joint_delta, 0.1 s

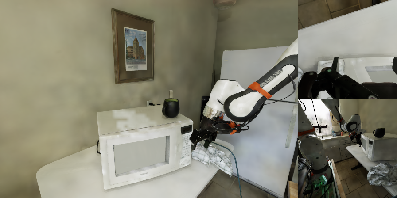R joints 12 -11 0 -152 10 156 21, 472 104 231, 22 13 -97, 31 93 20, 88. Camera 221 721 624, 67 -71 -23, -73 -68 -1

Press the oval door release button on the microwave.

R487591492486464670552500
